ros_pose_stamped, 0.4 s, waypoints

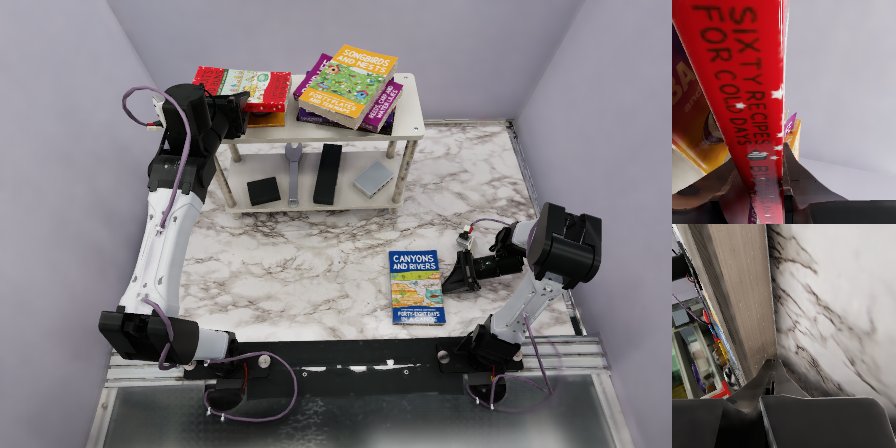R 174 -248 13, 3 86 -50, -2 -50 -86, 0. L 435 222 420, 96 -8 -25, 25 -3 97, 18. Camera -146 52 945, 49 -2 -87, -3 -100 0
right_pose: {position: {x: 0.1741, y: -0.2477, z: 0.0128}, orientation: {x: -0.867, y: 0.017, z: -0.007, w: 0.498}}
right_gripper: {position: 0.0000}
left_pose: {position: {x: 0.4352, y: 0.2217, z: 0.4199}, orientation: {x: 0.584, y: 0.535, z: 0.415, w: 0.449}}
left_gripper: {position: 0.0185}

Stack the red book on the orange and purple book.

right_pose: {position: {x: 0.1742, y: -0.2474, z: 0.0130}, orientation: {x: -0.867, y: 0.018, z: -0.008, w: 0.499}}
left_pose: {position: {x: 0.4485, y: 0.2307, z: 0.4134}, orientation: {x: 0.575, y: 0.556, z: 0.416, w: 0.432}}
left_gripper: {position: 0.0000}
